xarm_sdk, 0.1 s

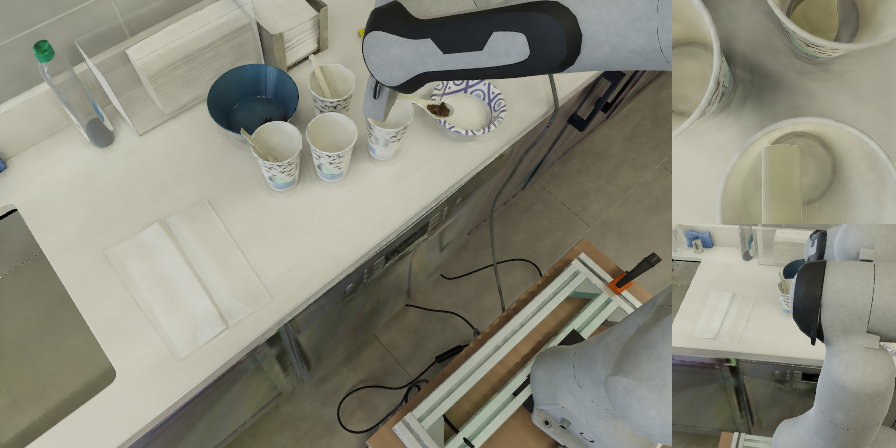R 528 -30 175, 0 0 -100, 44 -90 0, 10. Camera 173 396 780, 34 -29 -89, -64 -77 1
arm.set_servo_cartesian([528.1, -30.0, 175.4, -179.8, 0.1, 26.2])
arm.set_gripper_position(110)

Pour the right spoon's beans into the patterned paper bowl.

arm.set_servo_cartesian([534.6, -71.8, 176.4, -180.2, 0.0, 28.5])
arm.set_gripper_position(70)
